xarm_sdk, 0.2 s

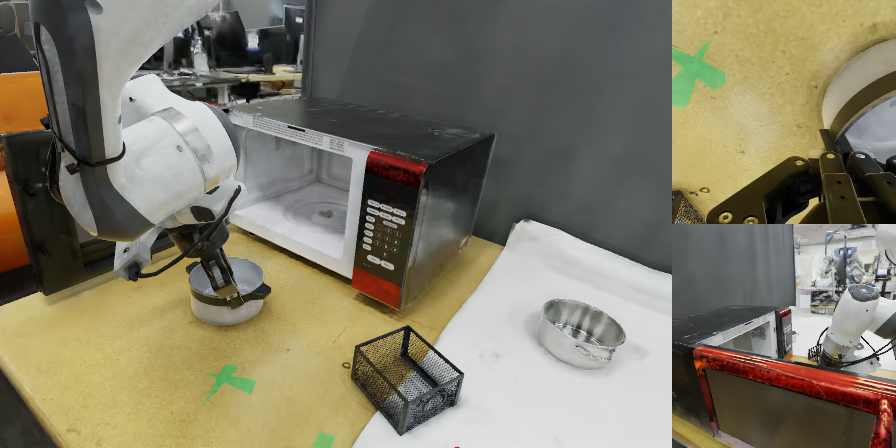R 528 137 54, 33 -10 -94, 29 96 0, 5. Camera 281 -361 458, 60 67 -43, 77 -64 8
arm.set_servo_cartesian([527.7, 136.9, 54.0, 180.0, 20.0, 163.0])
arm.set_gripper_position(49)

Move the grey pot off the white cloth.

arm.set_servo_cartesian([533.3, 143.2, 54.2, 180.1, 20.1, 164.2])
arm.set_gripper_position(4)
